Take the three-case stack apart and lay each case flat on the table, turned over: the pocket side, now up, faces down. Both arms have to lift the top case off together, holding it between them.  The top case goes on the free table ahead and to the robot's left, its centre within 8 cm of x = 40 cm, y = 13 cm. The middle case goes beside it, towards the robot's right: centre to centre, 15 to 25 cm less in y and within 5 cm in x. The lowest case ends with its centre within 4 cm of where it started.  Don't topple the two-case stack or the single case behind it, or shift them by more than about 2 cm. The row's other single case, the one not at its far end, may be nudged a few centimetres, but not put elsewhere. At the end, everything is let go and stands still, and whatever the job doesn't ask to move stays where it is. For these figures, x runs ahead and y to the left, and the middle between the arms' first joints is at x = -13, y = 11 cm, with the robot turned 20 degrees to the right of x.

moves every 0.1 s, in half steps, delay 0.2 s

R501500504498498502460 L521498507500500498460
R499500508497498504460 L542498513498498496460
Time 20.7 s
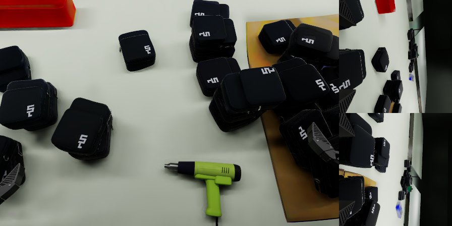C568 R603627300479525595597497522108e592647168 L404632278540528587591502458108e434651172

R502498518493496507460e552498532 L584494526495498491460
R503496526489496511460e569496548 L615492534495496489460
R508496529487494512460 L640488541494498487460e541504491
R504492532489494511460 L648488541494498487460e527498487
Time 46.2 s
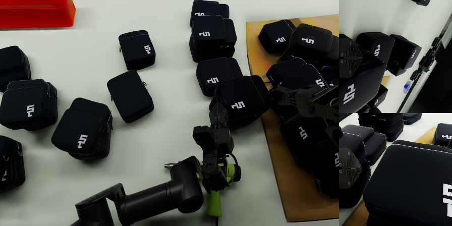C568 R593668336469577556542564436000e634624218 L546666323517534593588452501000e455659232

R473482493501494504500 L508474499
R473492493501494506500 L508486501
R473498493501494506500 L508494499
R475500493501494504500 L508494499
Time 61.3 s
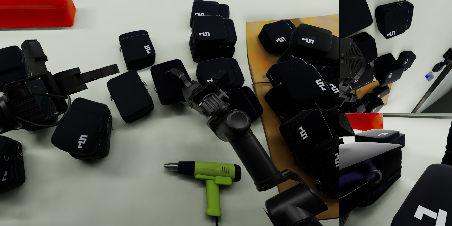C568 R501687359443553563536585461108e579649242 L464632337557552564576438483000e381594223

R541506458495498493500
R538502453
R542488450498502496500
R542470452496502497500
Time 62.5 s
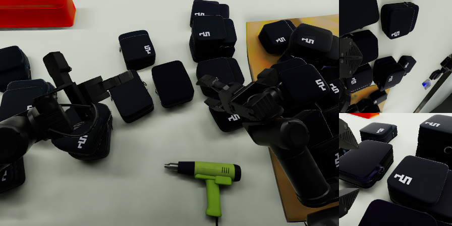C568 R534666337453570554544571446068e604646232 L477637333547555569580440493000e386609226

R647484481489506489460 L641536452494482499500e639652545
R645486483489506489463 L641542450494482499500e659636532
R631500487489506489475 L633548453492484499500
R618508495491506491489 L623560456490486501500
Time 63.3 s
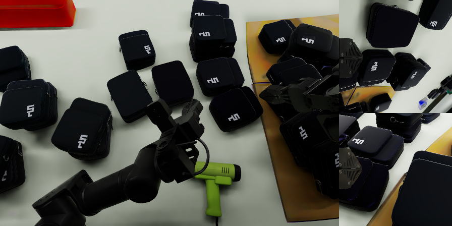C568 R584663332466582545549557434000e627631225 L526654318525560576579442519000e437655236

R551524504496502497500 L563552474494492503500
R537518503496502497500 L544536482496494502500
R516508502 L521520491
R506502501 L509508495
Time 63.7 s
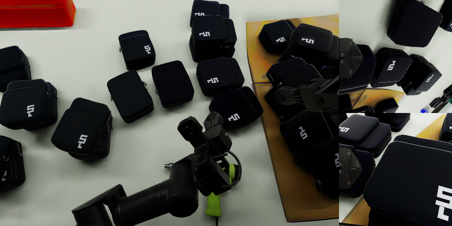C568 R596668333469585543549553431000e631625224 L541665313518562576578443528000e455660229

hold
R502504498
R502504498
R502504498
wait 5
R496510502500502500500 L499510506
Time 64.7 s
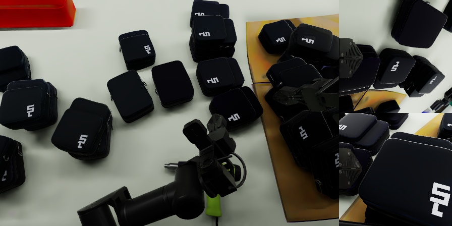C568 R597669333469585542550552431000e631625225 L543667312517563576578444529000e458660228

R495520507498504500500 L498520512500502500500
R485540512498508502500 L495542525500504500500
R482550520498510502500 L490556534500504500500
R478562517498510502500 L486568534498504502500
R478564517498508500500 L488570532
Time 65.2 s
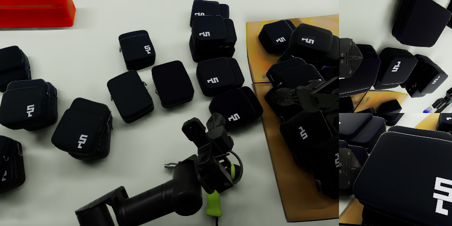C568 R596675335471586542547551428000e630627226 L543672315520562576578443527000e456660228

R479558509 L495562523
R481546507500502502500 L502554514
R482528500 L513536510e506496515
R479520493 L517522510e509492523
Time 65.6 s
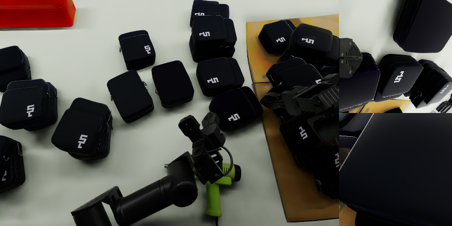C568 R593687337473586543544550425000e625632227 L542684321520563575579444526000e455660229

R477508493 L521504509
R479500495 L521500505
R481484494 L516486502
R477472493 L514470496e497492523
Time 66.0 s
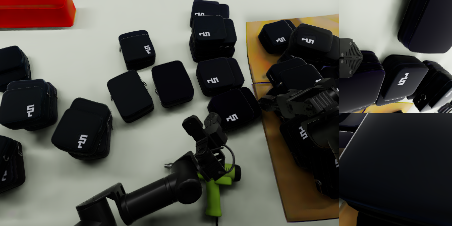C568 R591690336475587543542550425000e624634226 L545688323519563575579444527000e457659232

R479448493 L515444494e494490529
R479434493 L518422496504506498500
R479428495 L518416496503506496500
R479428495501496504500 L516418496503504496500
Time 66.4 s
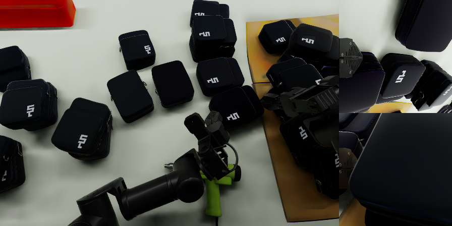C568 R592684335476587543542549424000e625633226 L545683322518565574579446528000e457658235

R479442497501496504500 L516434498503504496500
R478458499502496504500 L518450498503504496500
R477478497501496506500 L516470498
R477490497501496506500e506494499 L514482498
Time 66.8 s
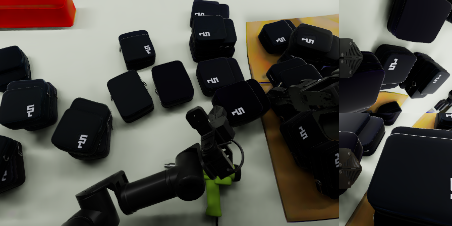C568 R592672335476587543542549424000e627630227 L545671322518564575579445527000e457656239

R477496495501494504500 L514488498
R477498495500494502500 L514488498
R475498497501494504500 L514488498
R475498497501496504500 L514488498
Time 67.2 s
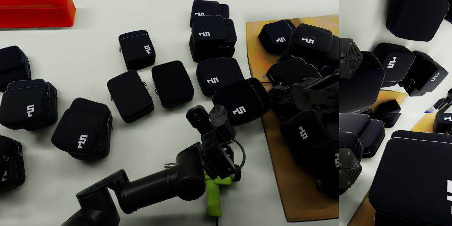C568 R592670335476587543542550424000e628629227 L545670322519564575579445527000e457656239

R475498495501496504500 L514488496
R475500495501494504500 L514488496
R475500495501494504500 L514490498
R477500495501494504500 L514490498
R477500495499496504500 L514490498
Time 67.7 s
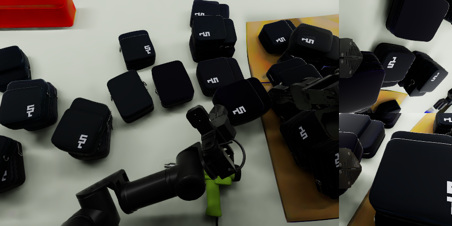C568 R592670335476587544542550424000e628629227 L545669322519564575579445527000e457656239

R477500495499496504500 L514488498
R475500495501496504500 L514490498
R475500495501494504500 L512490498
R475500495501494504500 L512490498
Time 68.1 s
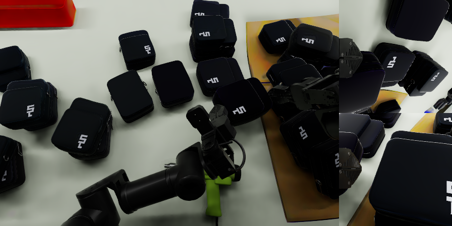C568 R592670335476587543542549424000e628629227 L545669322519564575579445527000e457656239

R475500495501494504500 L514490498
R475500495501496506500 L514490498
R469494494499484504500 L505484495497502494500
R461488493499474504500 L499480494495502493500
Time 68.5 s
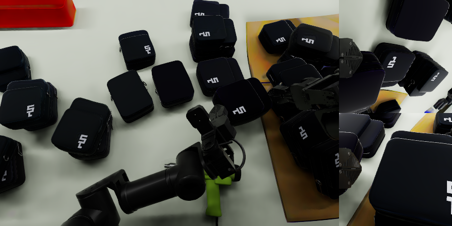C568 R592670335476587544542550424000e628629227 L545669322519564575579445527000e457656239

R446478491499456504500 L487470494492502487500
R436474486498442502500 L477466491488502483500
R430466487498432502500e497452569 L470456490485500480500
R426460487499428504500e483448585 L468454488485500478500
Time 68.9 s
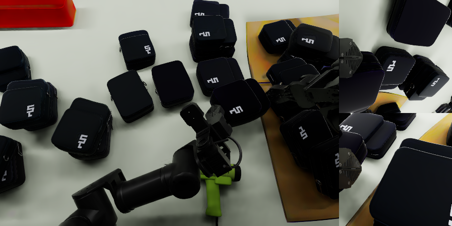C568 R589668334469588536557548433000e628625232 L541668321521568571576444532000e454656239

R424456490499426504500 L468452488485500478500e461494509
R420454492499426504500 L464454488485500478500e459490511
R412454491501438510500 L456452489483498478500
R406454490502448516500e455448572 L448456487479498476500
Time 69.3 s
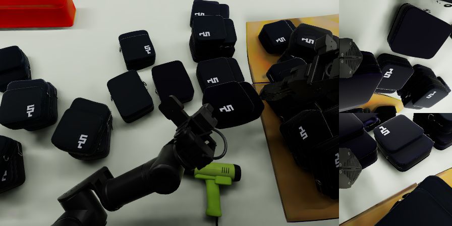C568 R579663330458590514583545467000e625616247 L532662318528574561568440541000e446655240

R392464474500472528500e491476521 L429464481470496474500
R380466463499492536500 L413466479466496472500e377438532
R380482447491508539500 L407468480467494476500
R384492444483520539500 L409474481465492476500
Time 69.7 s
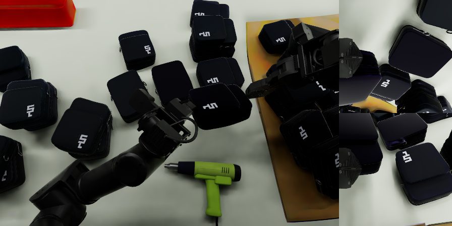C568 R564656327446584502583554489000e619610257 L518658314538581545556441558000e432650242

R400500446469528526500e528532448 L423486484465490480500e428460489
R413502449458532516500e516522464 L436492488468488486500e439458496
R427508453450532506500 L450498488470488490500
R431512452446532505500 L456504489471488492500
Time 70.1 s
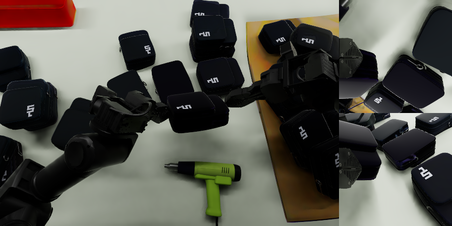C568 R546656319432573503567564463000e623618247 L499656310547585525544453576000e414641241

R432512460446534505500 L460516489469488494500e468470500
R435514464446534503500 L464520490471488494500
R443522467444532501500 L473528493471488496500
R448528468443530499500 L478538489469488496500e487482506
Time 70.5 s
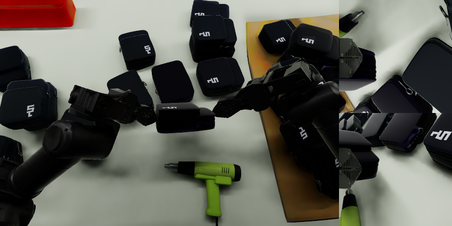C568 R537661312432573493552541425000e619627244 L489659307550586509534471589000e407635241

R450534472443530497500 L482544488469488498500
R452536474443528495500e436532520 L484546488469488498500
R457536477449524496500e444526517 L490546487471490498500
R460536483458522499500 L493544491475490497500
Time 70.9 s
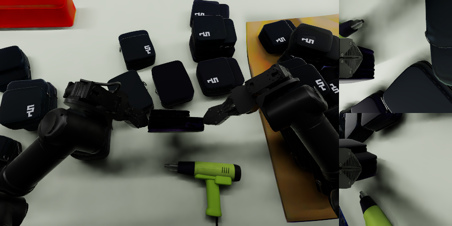C568 R531669307433571480531502405000e611633246 L483667306550586496524491597000e405633241

R470534486472512502500 L503542490486496498500
R475532491486506502500 L509540491492500497500
R481526494494502503500 L511534491496502497500
R485522494 L511528491
